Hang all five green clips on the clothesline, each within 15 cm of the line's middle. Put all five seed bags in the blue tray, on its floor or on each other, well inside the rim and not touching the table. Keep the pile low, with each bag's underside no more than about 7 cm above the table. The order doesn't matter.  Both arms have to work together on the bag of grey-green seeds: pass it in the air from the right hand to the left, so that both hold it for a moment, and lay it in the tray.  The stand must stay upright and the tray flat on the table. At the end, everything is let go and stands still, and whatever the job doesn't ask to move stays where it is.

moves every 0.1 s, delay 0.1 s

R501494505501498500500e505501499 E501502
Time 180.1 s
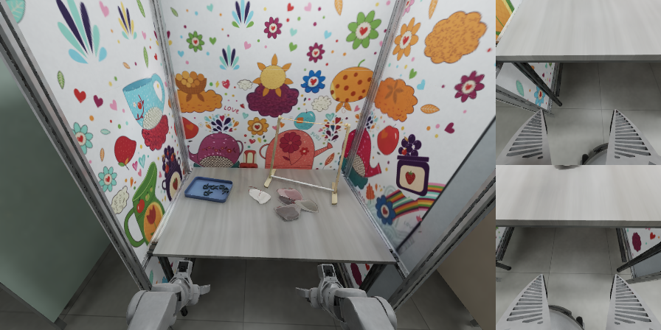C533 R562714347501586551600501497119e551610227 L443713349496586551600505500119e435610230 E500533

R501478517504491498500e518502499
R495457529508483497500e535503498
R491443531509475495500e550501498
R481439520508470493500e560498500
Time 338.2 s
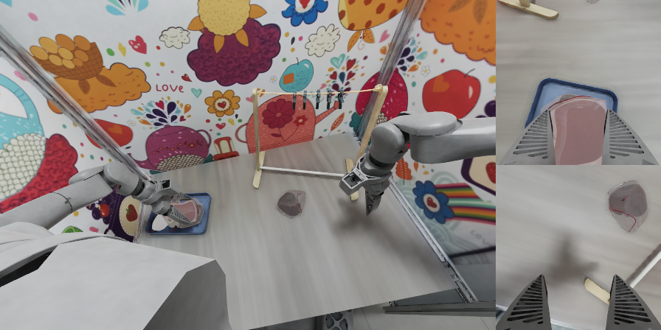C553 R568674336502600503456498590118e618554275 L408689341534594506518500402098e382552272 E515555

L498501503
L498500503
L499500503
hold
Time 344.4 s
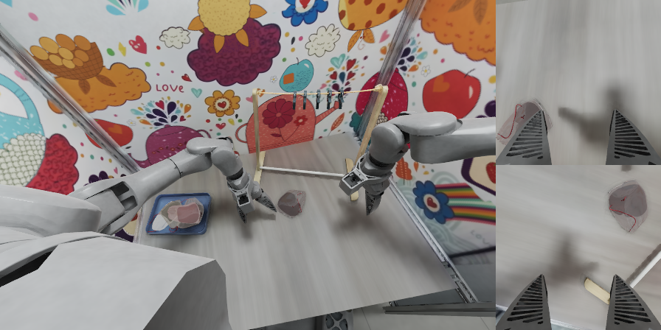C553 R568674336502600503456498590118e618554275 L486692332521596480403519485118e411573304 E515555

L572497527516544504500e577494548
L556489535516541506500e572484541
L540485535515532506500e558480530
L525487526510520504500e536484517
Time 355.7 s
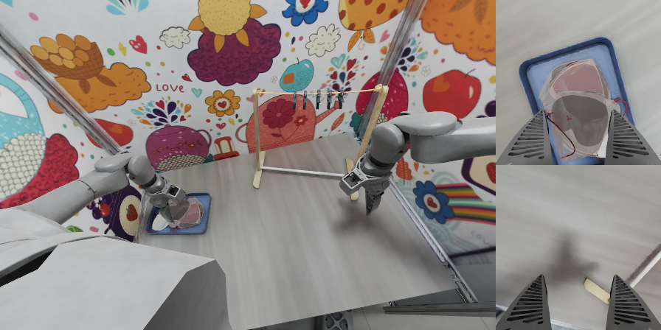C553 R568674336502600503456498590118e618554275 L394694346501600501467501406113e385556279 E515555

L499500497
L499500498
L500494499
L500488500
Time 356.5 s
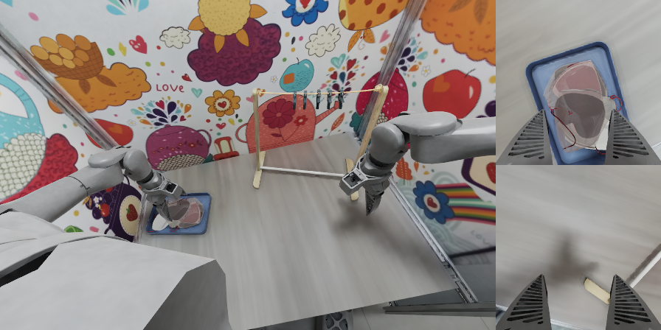C553 R568674336502600503456498590118e618554275 L394688346501600501467501406113e383552278 E515555

L499487496500500500507
L499487496
L499487495
L499487496
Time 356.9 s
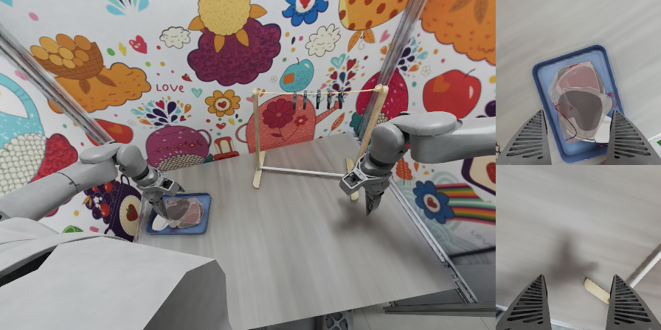C553 R568674336502600503456498590118e618554275 L394682346501600502467502406118e382548276 E515555

L499487495
L500487495
L500491495
L500497495
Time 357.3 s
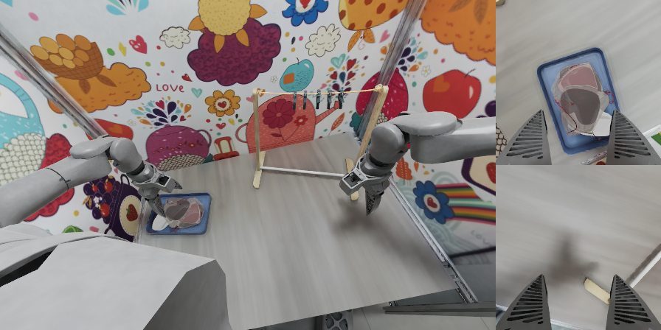C553 R568674336502600503456498590118e618554275 L393676346501600502467502406118e381544275 E515555

L500500497
hold
hold
hold
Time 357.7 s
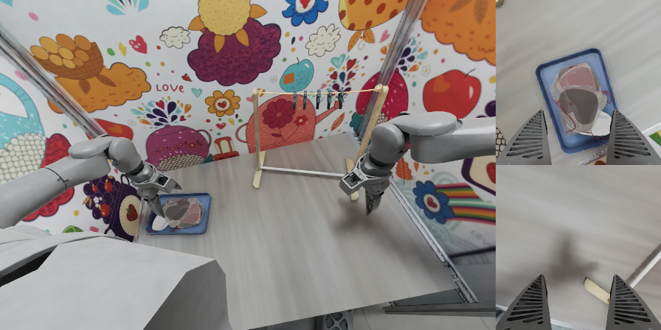C553 R568674336502600503456498590118e618554275 L393676345501600501467501406118e380544274 E515555

hold
hold
hold
hold
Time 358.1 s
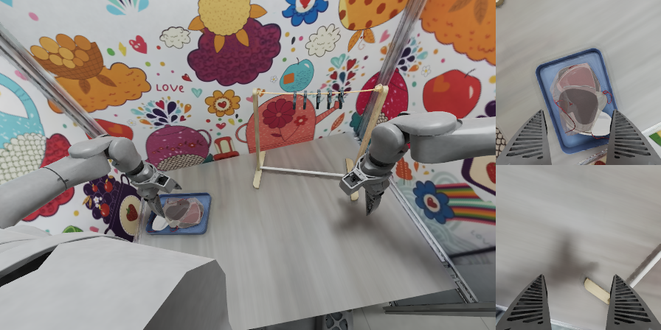C553 R568674336502600503456498590118e618554275 L393676345501600501467501406118e380544274 E515555

hold
hold
hold
hold
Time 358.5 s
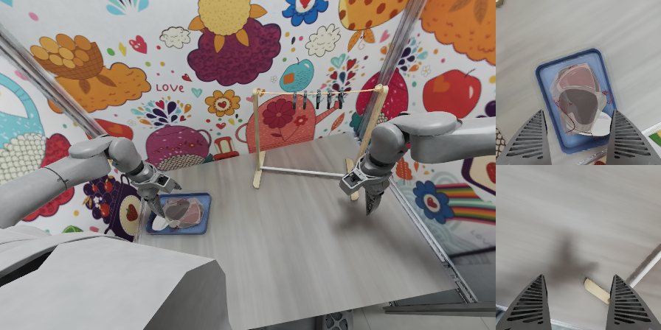C553 R568674336502600503456498590118e618554275 L393676345501600501467501406118e380544274 E515555

hold
hold
hold
hold
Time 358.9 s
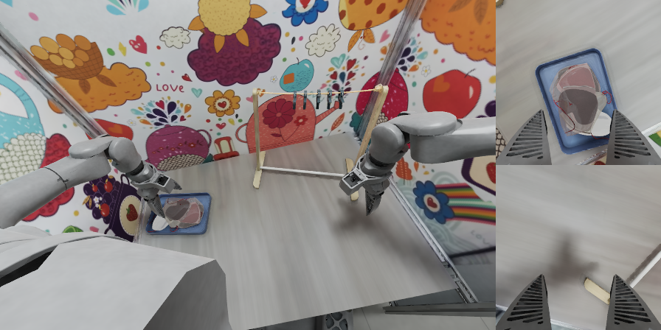C553 R568674336502600503456498590118e618554275 L393676345501600501467501406118e380544274 E515555

done
